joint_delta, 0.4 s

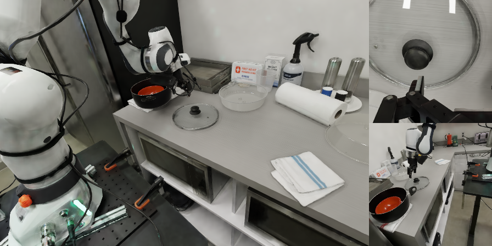R joints 24 34 -5 -120 -6 170 15, 607 217 123, 27 6 -96, -19 98 0, 84. Camera 36 -470 562, 52 64 -56, 71 -69 -12

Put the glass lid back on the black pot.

R441515520483489555441499
